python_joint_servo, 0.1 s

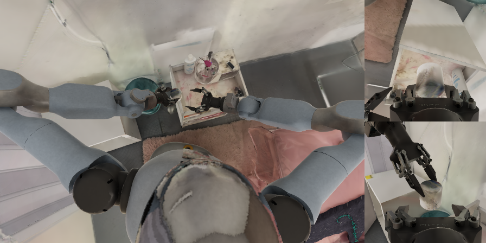R joints -157 -49 75 100 64 24 -8, 372 51 797, 11 90 -42, 99 -12 -1, 84. L joints 139 28 -66 -127 97 -9 22, 382 120 797, 46 -44 -77, 71 71 1, 57. Camera 113 36 1684, 16 3 -99, 17 -98 0
right.servo_j([-2.744, -0.860, 1.305, 1.747, 1.110, 0.425, -0.142])
right.gripper.move(0.084)
left.servo_j([2.424, 0.481, -1.149, -2.214, 1.687, -0.150, 0.379])
left.gripper.move(0.057)

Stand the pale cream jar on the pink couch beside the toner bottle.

right.servo_j([-2.725, -0.868, 1.285, 1.745, 1.116, 0.428, -0.135])
right.gripper.move(0.085)
left.servo_j([2.430, 0.478, -1.147, -2.214, 1.686, -0.144, 0.375])
left.gripper.move(0.016)
